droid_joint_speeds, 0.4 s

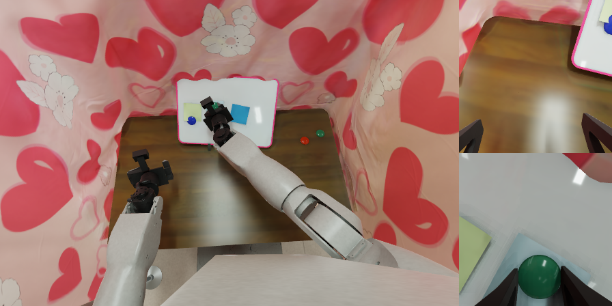R joints -22 1 47 51 -8 -7 -22, 678 119 154, 89 22 -40, 36 -88 31, 38. L joints -29 14 1 -108 26 29 -21, 414 333 186, 72 20 -66, 25 -97 -1, 89. Torso joints -61. Base. Head 0 69. Camera 160 60 958, 37 0 -93, -1 -100 0

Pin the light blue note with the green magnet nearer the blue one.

[-0.01, 0.00, 0.01, -0.02, 0.00, 0.03, -0.01, 0.38, 0.00, 0.00, 0.00, 0.00, 0.00, 0.00, 0.00, 0.00, 0.000, 0.000, 0.000, 0.000, 0.00, 0.00]
